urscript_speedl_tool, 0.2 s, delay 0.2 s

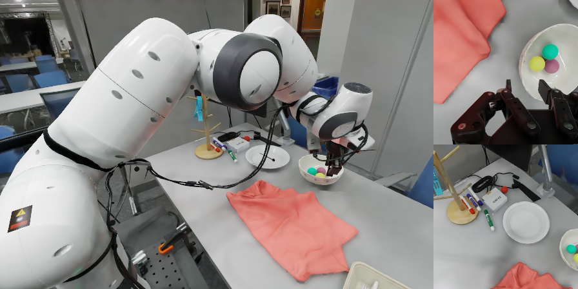R 394 505 654, 8 97 25, 27 -26 93, 48. Camera 639, -3 49 87, 100 6 0

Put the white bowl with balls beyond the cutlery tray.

speedl(in_tool([0.000, 0.000, -0.002, 0.00, 0.00, 0.00]), a=5)
rq_move(118)
